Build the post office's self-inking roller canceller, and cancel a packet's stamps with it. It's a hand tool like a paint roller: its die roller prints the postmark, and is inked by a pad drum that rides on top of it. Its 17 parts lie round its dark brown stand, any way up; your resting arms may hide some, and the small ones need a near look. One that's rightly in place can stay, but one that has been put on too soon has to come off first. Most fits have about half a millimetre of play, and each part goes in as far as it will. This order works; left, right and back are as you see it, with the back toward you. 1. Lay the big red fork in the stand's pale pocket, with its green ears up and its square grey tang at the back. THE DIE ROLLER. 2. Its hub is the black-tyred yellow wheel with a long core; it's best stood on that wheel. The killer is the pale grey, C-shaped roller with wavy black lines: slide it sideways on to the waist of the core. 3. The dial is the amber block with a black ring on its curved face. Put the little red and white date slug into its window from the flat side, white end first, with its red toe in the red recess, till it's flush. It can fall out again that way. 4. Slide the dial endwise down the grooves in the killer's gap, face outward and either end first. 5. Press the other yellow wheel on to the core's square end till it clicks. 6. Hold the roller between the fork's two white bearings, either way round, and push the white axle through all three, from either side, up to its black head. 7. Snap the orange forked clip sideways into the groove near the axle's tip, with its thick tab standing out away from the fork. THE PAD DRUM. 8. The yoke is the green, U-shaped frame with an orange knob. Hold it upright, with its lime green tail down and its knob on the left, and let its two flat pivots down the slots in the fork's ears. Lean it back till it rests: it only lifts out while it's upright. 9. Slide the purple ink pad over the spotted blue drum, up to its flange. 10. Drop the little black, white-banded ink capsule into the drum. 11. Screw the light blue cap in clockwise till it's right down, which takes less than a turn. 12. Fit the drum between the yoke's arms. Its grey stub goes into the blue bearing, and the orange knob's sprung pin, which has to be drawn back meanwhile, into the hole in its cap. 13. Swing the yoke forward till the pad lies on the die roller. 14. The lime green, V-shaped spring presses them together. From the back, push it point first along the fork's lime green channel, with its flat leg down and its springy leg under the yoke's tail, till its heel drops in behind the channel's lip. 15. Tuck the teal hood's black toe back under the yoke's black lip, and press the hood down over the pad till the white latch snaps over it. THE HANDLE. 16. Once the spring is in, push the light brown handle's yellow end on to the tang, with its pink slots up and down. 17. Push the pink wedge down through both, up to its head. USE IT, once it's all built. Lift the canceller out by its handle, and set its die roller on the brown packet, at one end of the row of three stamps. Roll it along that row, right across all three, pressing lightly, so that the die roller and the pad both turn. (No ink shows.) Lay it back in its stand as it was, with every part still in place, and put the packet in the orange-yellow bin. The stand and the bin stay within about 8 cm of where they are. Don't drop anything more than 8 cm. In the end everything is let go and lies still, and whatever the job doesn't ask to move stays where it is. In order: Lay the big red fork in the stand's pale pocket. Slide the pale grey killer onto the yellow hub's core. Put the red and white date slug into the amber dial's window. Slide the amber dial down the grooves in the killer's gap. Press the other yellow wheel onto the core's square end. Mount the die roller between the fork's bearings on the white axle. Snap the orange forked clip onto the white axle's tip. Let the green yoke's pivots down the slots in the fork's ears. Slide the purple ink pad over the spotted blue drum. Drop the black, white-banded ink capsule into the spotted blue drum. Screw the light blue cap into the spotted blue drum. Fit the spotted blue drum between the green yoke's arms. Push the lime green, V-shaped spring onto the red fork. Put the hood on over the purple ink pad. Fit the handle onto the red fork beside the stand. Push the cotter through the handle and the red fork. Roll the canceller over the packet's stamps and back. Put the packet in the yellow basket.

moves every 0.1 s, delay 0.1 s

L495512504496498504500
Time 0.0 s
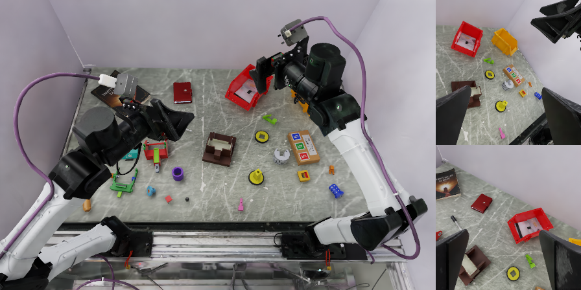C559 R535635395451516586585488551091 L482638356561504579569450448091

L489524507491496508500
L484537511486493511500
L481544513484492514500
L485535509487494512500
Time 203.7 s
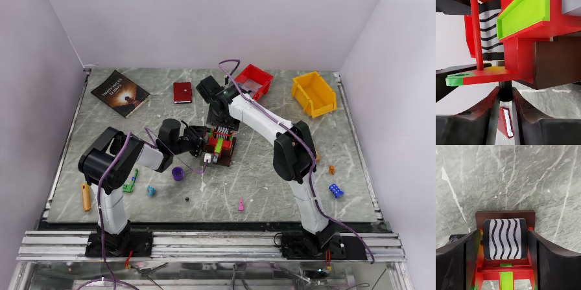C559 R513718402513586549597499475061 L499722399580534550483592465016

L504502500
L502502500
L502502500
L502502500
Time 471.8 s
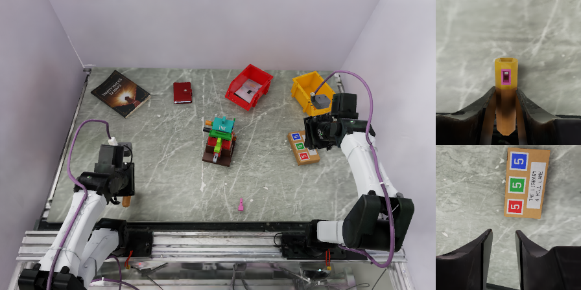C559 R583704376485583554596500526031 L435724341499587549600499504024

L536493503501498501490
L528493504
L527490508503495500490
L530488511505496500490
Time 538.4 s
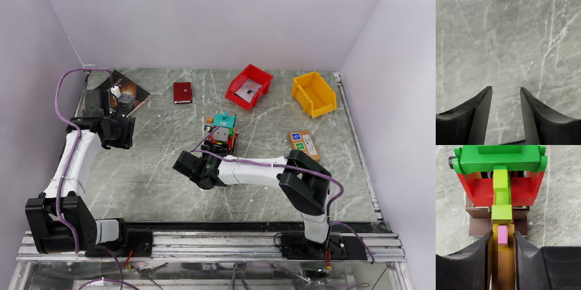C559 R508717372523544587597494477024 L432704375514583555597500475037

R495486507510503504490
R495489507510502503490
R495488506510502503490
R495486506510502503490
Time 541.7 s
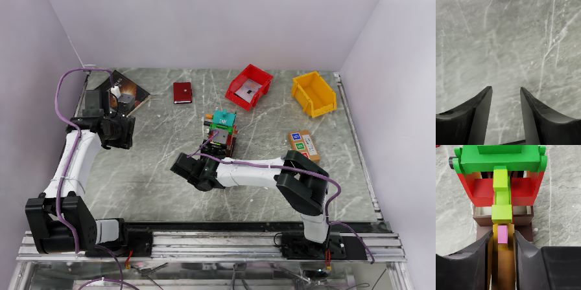C559 R507715374524536590597498474024 L432704375514583555597500475037

R496515499497499502490
R495512500497499502490
R495512500497499502490
R495511500497499502490
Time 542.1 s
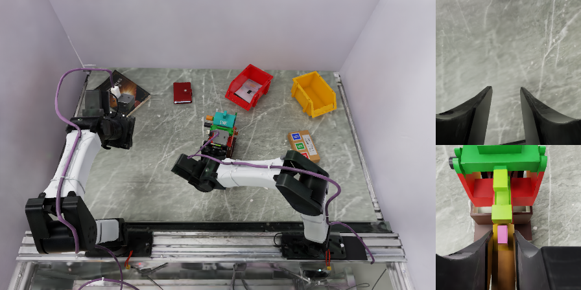C559 R507716373524537590597498475024 L432704375514583555597500475037

R496511500498499502490
R496511500
R497510500
R497507501
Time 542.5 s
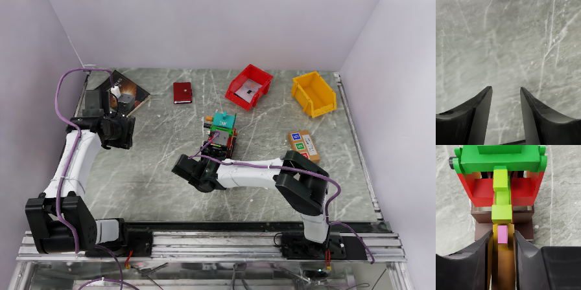C559 R507717373523538590597500475024 L432704375514583555597500475037

R498506501
R500505501
R500505501
R501505500
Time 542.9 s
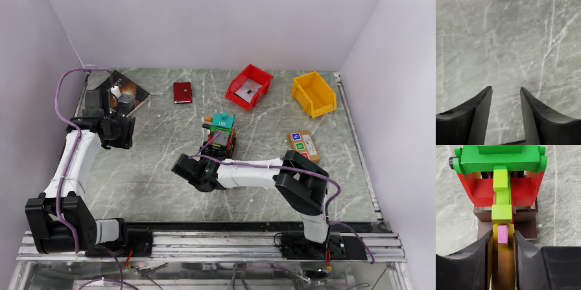C559 R506718373522539590597501476024 L432704375514583555597500475037

R501503500
hold
hold
hold
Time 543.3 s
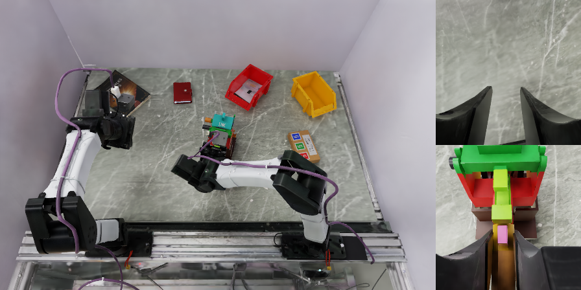C559 R506719373522539589597500476024 L432704375514583555597500475037

R501502500
R501505500
R501506500
R500508501
R500509501
R500508501
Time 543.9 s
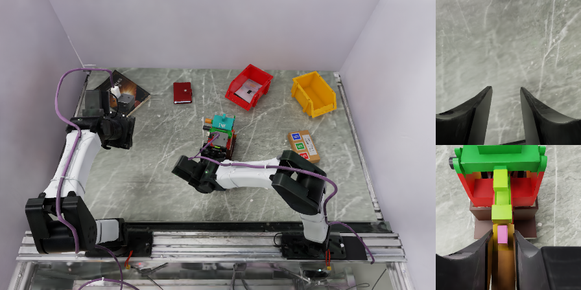C559 R506721373523539589597500476024 L432704375514583555597500475037

R501506501
R500503500
hold
hold
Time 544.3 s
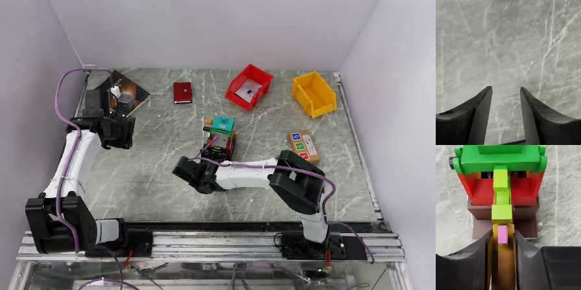C559 R507722374523539589597500476024 L432704375514583555597500475037

hold
R500503500
R500506500
R500508500
R500508500
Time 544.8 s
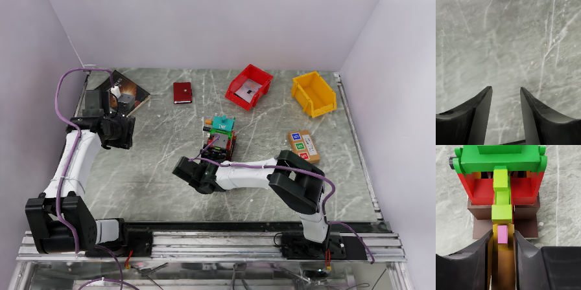C559 R507723374523539589597500476024 L432704375514583555597500475037

R500505500
R499502500
R500502500
R500502500
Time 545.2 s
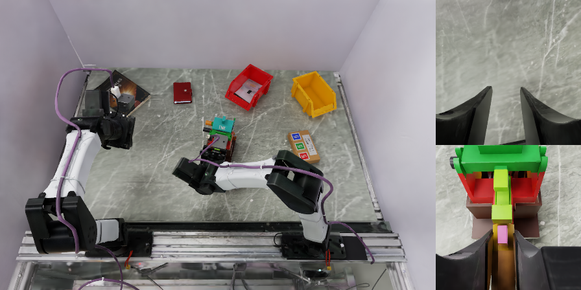C559 R506724374522539589597500476024 L432704375514583555597500475037

R500502500
R500502500
R500502500
R501502500
R501502500
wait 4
R501502500500500500519
R501501500500500500519
R501501500500500500519
R501502499
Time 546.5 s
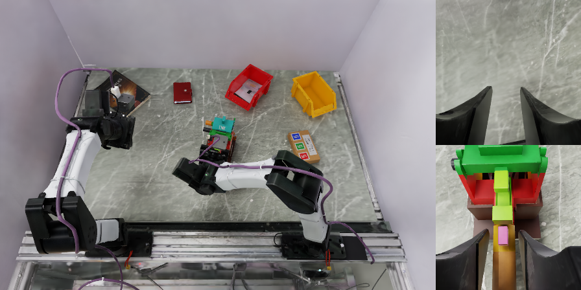C559 R506724374522537590597502475042 L432704375514583555597500475037

R502503498
R502503498
R502503498
R501502498
R501502498
R501502498
R500501499
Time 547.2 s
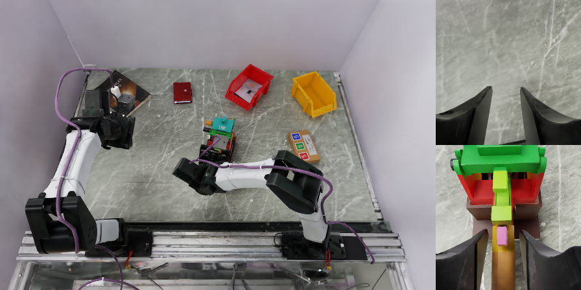C559 R507724374523537590597501475042 L432704375514583555597500475037

hold
hold
hold
hold
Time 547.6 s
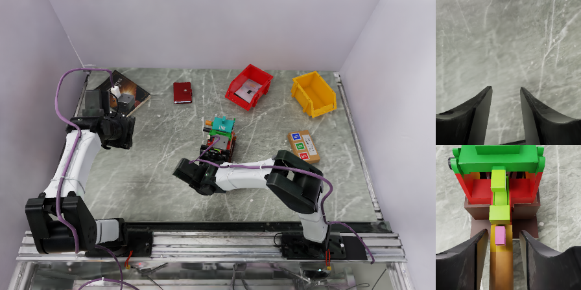C559 R507724374523538590597500475042 L432704375514583555597500475037

R498501500
R498500500
R498500499
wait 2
R497493493
R496486487
R495479481
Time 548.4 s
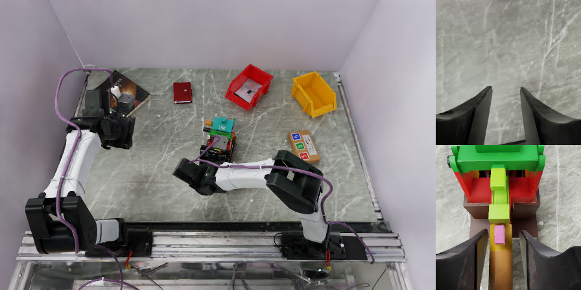C559 R508725373524539589597498475042 L432704375514583555597500475037

R492472478
R490468476502501503500
R493465476502501503500
R500462478502501503500
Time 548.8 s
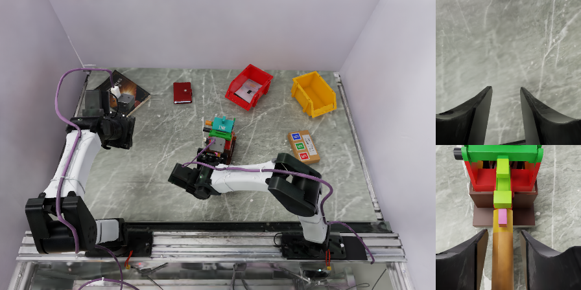C559 R504719367523540589597497476042 L432704375514583555597500475037

R508463479501500502500
R524466489498498503540
R534465499496497505540
R536471505495496506538
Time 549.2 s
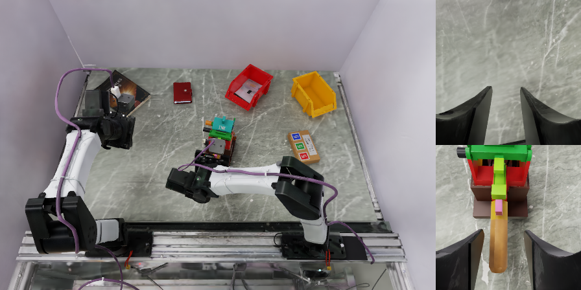C559 R508714362522543588597495478080 L432704375514583555597500475037

R537479512493495505511
R533489516492493503507
R535496516491490502500
R523494512493491502500
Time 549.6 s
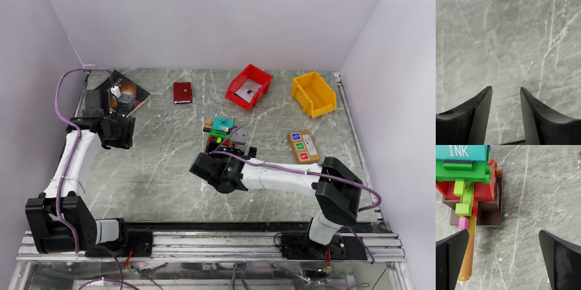C559 R524710366520551584598494480091 L432704375514583555597500475037

R520492514494490504500
R519492515494489504500
R528497517493489504500
R523495515495491504500
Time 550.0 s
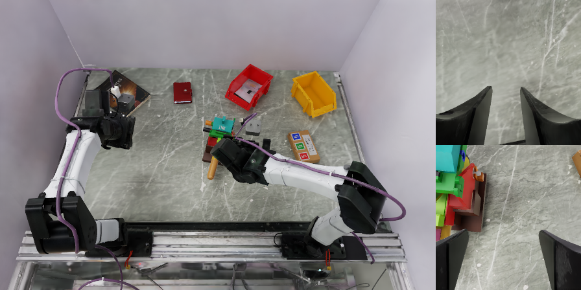C559 R534711370516559579599493485091 L432704375514583555597500475037

R520493516496490504500
R519495517495489504500
R526498519494488504500
R521496516496491504500
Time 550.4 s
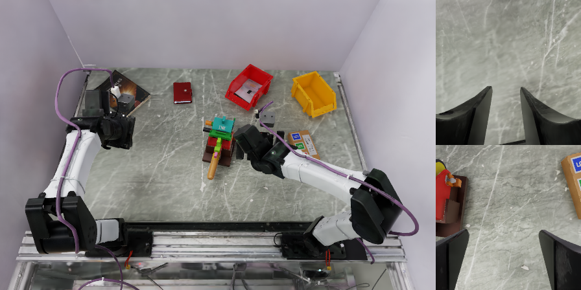C559 R545711375513565575599492490091 L432704375514583555597500475037

R518495516497489504500
R517496517496487504500
R524497521495487505500
R521495519498490504500
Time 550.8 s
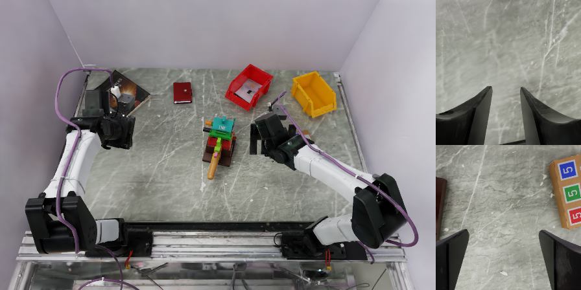C559 R556713379509572568600493495091 L432704375514583555597500475037

R516495519498488504500
R515495522498487504500
R522496527497487504500
R518493526499490504500
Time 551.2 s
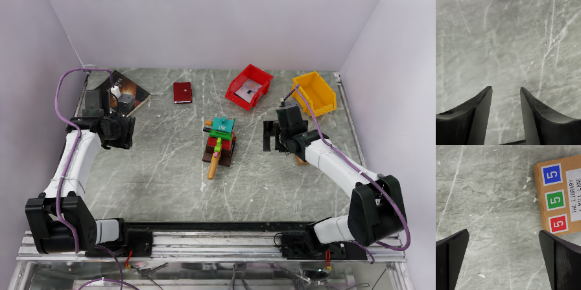C559 R566716383504578562600494500091 L432704375514583555597500475037

R516494526499489504500
R515495526499487504500
R523498530497487503500
R519497525499490503500
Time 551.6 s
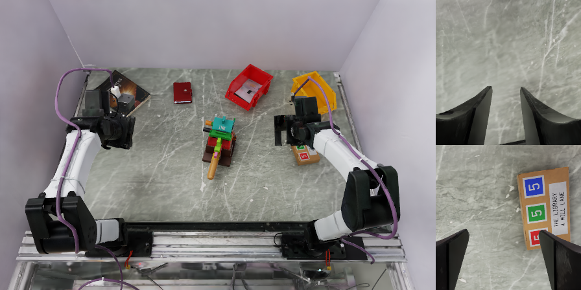C559 R575718389499582557600497506091 L432704375514583555597500475037

R517499524499490502500
R514499523499489503500
R515499527500490503500
R512497522501492502500
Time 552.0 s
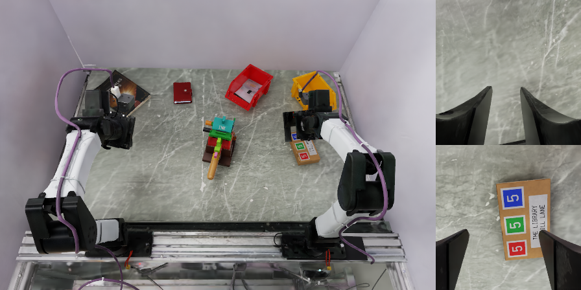C559 R583721394496586551599498511091 L432704375514583555597500475037

R508499518502493502500
R502498517503493502500
R502499519503494502500
R503499519503495502500
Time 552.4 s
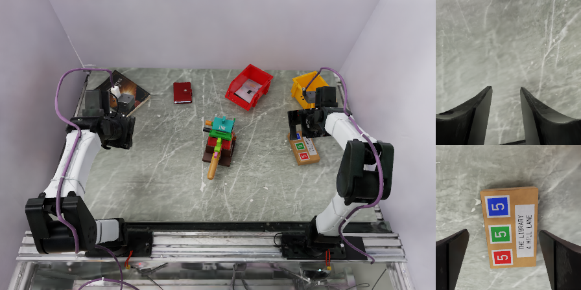C559 R587724396494588548599499515091 L432704375514583555597500475037

R502498517504496502500
R499496516505497502500
R496496516506497502500
R496497517506497502500
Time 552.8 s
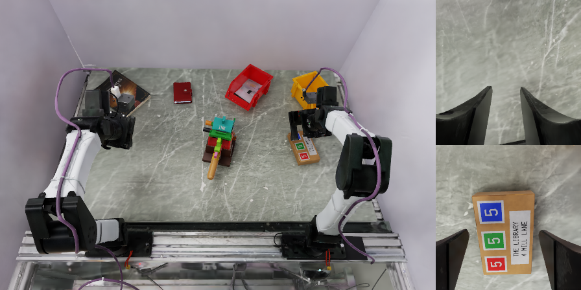C559 R588727397493589546599499516091 L432704375514583555597500475037

R496498518507498502500
R496496518507498502500
R496493517508498502500
R496491515507498502500
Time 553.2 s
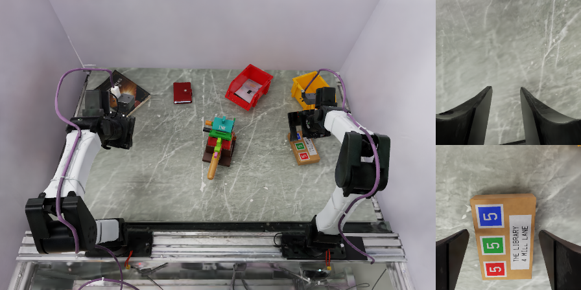C559 R588729398493589545599499517091 L432704375514583555597500475037

R496491515507498502500
R496491513506498502500
R496491513506498502500
R496491512506498502500
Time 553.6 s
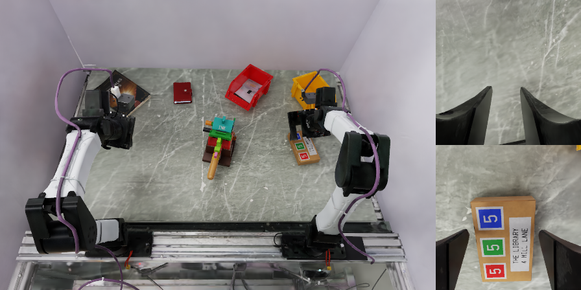C559 R588729399492588547598500517091 L432704375514583555597500475037

R497492510505499501500
R499494508504499501500
R499495505
R500497503
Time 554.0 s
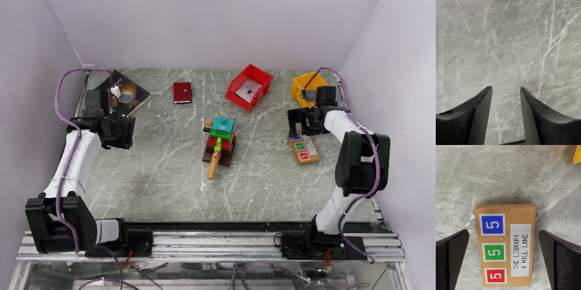C559 R587727402490586551598500519091 L432704375514583555597500475038

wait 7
R500503500
R500505501
R500507501
R500507501
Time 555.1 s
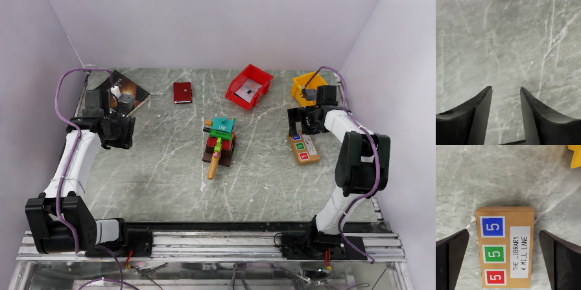C559 R587727402490585551598500519091 L432704375514583555597500475038

R500507500
R500507499
R499507499
R499507499
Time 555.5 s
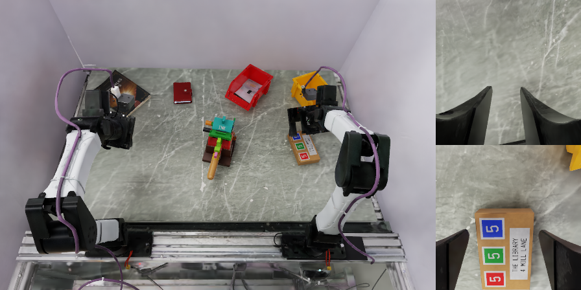C559 R587727403490585552598500519091 L432704375514583555597500475038

R500507498
R499506498
R500505498
R499503498
R499503498
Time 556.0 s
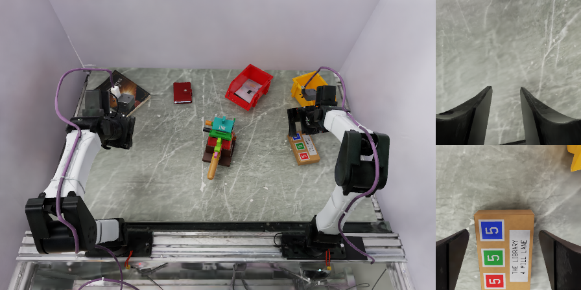C559 R587728403490585552598500519091 L432704375514583555597500475038

R499503497
R500503497
R500503497
R500502497
R500501498
hold
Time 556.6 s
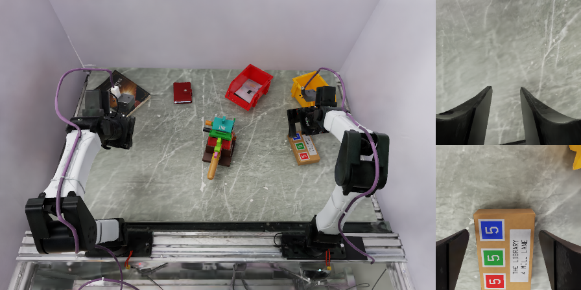C559 R587729403490585551598500519091 L432704375514583555597500475038

hold
R500505501
R500509503
R500512504
R500511505
R500509505
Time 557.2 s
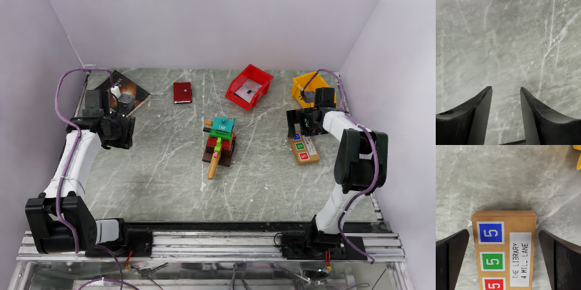C559 R587732403490586550598501519091 L432704375514583555597500475038

R500507506
R499507506
R499508506
R499506504
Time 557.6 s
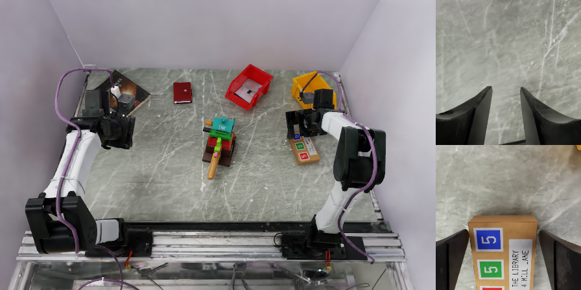C559 R587734404490586550598501519091 L432704375514583555597500475038

R499503503
R499500502
R499499502
R499499502
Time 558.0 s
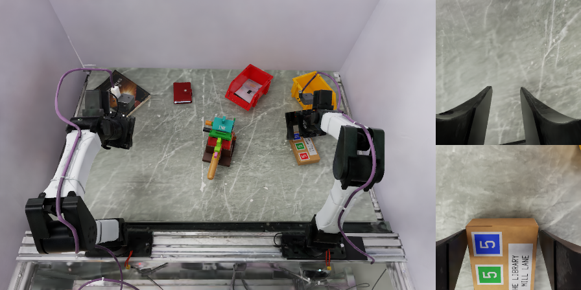C559 R587735404490586551598501519091 L432704375514583555597500475038

R499499502
hold
hold
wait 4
R499500501500500500460
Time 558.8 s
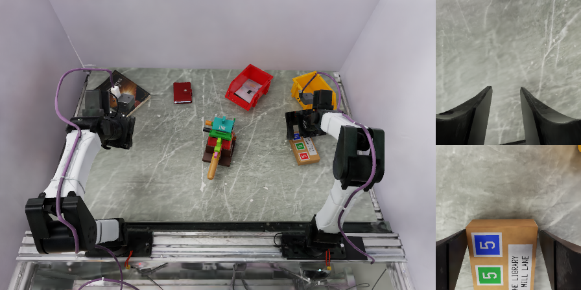C559 R587735404490586551598501519091 L432704375514583555597500475038

R499499501500500500460
R499499501500500500460
R499499501500500500460
R499499501500500500460
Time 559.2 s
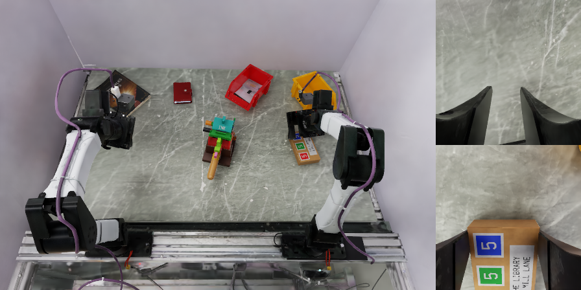C559 R587735405490586551598501519080 L432704375514583555597500475038

R499499501500500500460
R499488501
R499477500
R500466500
R501456502
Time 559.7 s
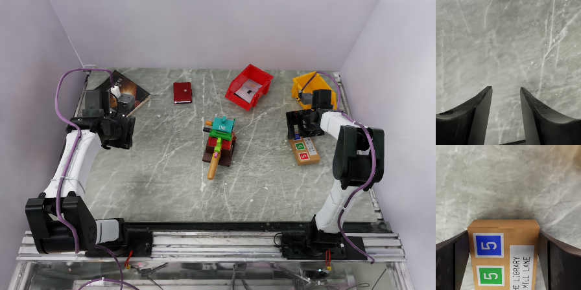C559 R586734404490587549598501519080 L432704375514583555597500475038

R502461501
R502468500503500500490
R502475498503500500490
R502478499503500500490
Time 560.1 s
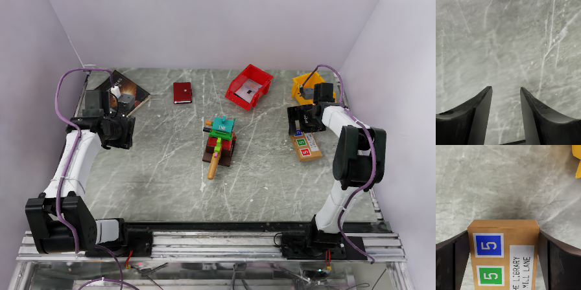C559 R586730404489588547598502519080 L432704375514583555597500475038

R502477501505500500490
R503476503505500499490
R503477504506500499490
R503483504505500499490
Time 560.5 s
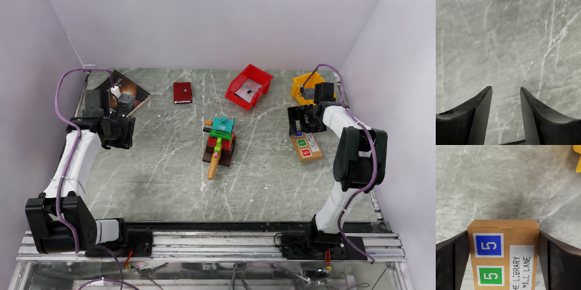C559 R586726404490587549598501519080 L432704375514583555597500475038

R502492503
R502502500
R502505500
R502505500
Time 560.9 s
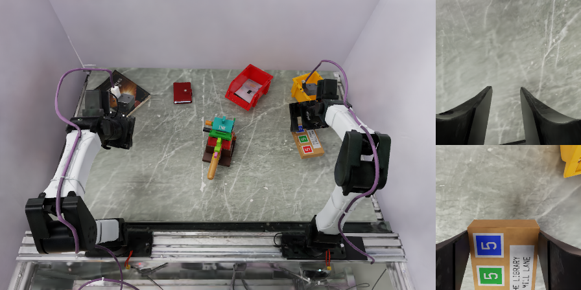C559 R587723405490585551598500519080 L432704375514583555597500475038

R501505500
R500505500
R500505500
R500505500
R500505500
R500505500
R500505500
R500498500
R500492500
R501483502
R502475505501500501490
R504468512503499501490
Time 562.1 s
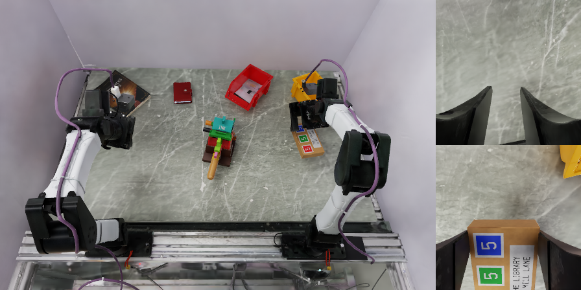C559 R587720406490585552598500519080 L432704375514583555597500475038

R505467515504498502490
R508465522506496503490
R508465528508495505490
R510463538511493506490
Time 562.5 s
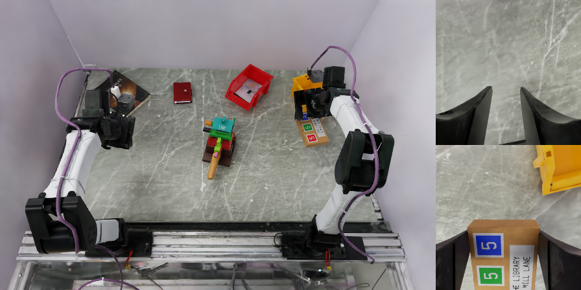C559 R590710414489580559598499520080 L432704375514583555597500475038

R510461546514491507490
R508463547514491507490
R506467544514490507490
R504471540513490506490
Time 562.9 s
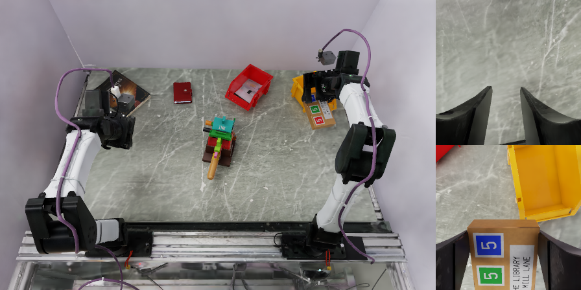C559 R596700429483571568597500524080 L432704375514583555597500475038

R499479527510492505490
R501478529511492505490
R502477532512492506490
R503474533513492505490
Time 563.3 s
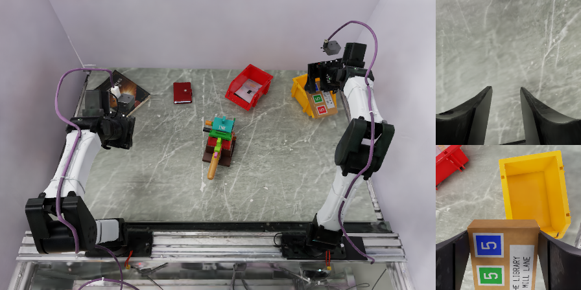C559 R597696438477565573596501530080 L432704375514583555597500475038

R505475536514493505490
R505477535514492505490
R503477537515492505490
R503478537516492505490
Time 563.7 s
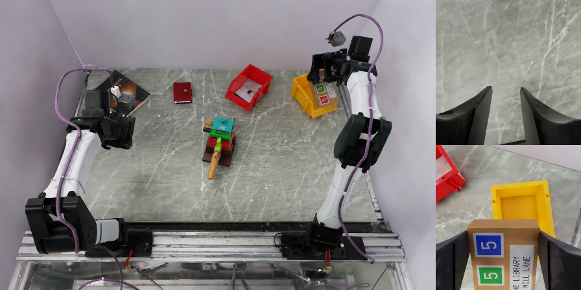C559 R601693449472556578594501533080 L432704375514583555597500475038

R503483532515492505490
R502485529514493504490
R501488523513494504490
R499491518511494503490
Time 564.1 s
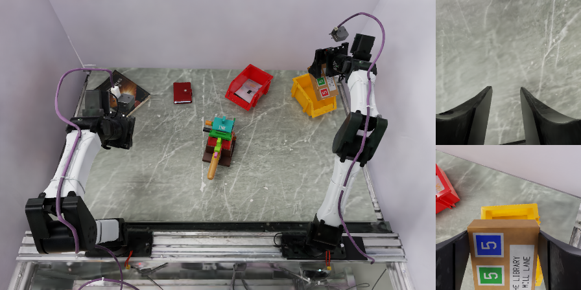C559 R603695457468549581593500537080 L432704375514583555597500475038

R497493513509495503490
R497495510508496502490
R498498507507497502490
R497502504506497502490
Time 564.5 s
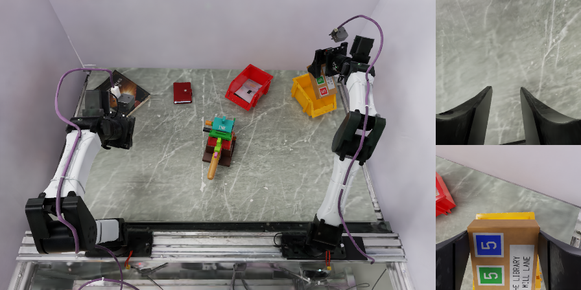C559 R603696460466545583592499539080 L432704375514583555597500475038

R497507502504497502490
R497505501504497502490
R498500502505497502490
R498500502505498502490
